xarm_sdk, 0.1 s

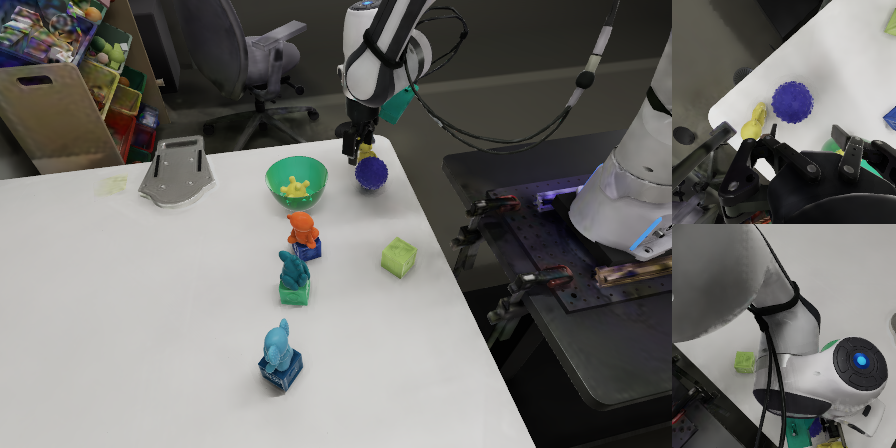R 385 -367 105, -1 0 -100, 63 78 -1, 87. Camera 611 400 726, -14 -66 -74, -98 21 0
arm.set_servo_cartesian([385.4, -367.4, 105.4, -179.6, -0.2, 140.8])
arm.set_gripper_position(840)

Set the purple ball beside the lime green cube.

arm.set_servo_cartesian([365.9, -362.4, 105.4, -179.8, -0.2, 140.3])
arm.set_gripper_position(846)
